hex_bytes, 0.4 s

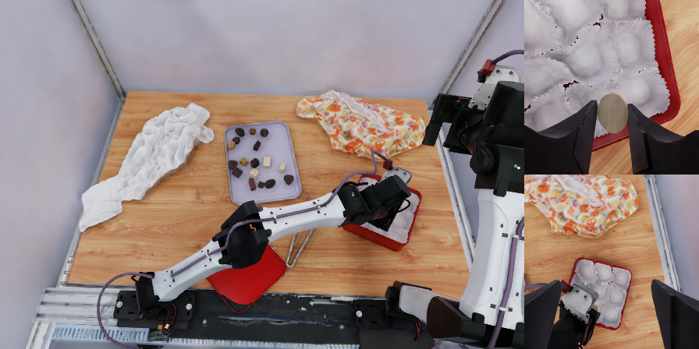R 385 577 450, 17 51 84, 98 0 -20, 86. L 326 889 398, 60 70 38, 71 -25 -66, 26. Camera 976, -1 86 52, 100 1 0

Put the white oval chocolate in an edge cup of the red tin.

80080080080080080000080A8048057F5809801D27
